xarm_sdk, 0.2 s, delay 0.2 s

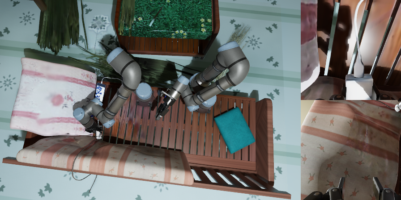R -206 121 317, -83 47 -29, 43 22 -87, 47. L -334 549 93, -27 -26 -93, 23 -95 20, 38. Camera -464 137 1750, 25 3 -97, 12 -99 0
right.set_servo_cartesian([-206.4, 121.0, 317.0, -108.3, -22.9, 67.6])
right.set_gripper_position(452)
left.set_servo_cartesian([-333.6, 549.1, 93.2, 168.0, 18.7, 9.9])
left.set_gripper_position(365)

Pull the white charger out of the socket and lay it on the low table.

right.set_servo_cartesian([-206.5, 121.0, 317.1, -108.3, -22.9, 67.6])
right.set_gripper_position(444)
left.set_servo_cartesian([-331.3, 553.2, 94.8, 164.7, 19.3, 15.9])
left.set_gripper_position(0)
